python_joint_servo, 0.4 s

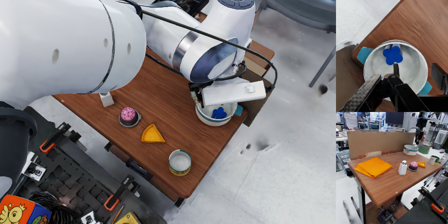R joints -18 37 5 -94 -9 130 -57, 662 -169 114, -3 -6 -100, -76 65 -2, 51. Camera 300 -309 792, 34 28 -90, 65 -76 0
arm.servo_j([-0.306, 0.650, 0.088, -1.643, -0.162, 2.271, -0.997])
arm.gripper.move(0.051)

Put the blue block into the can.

arm.servo_j([-0.325, 0.800, 0.105, -1.435, -0.230, 2.198, -1.247])
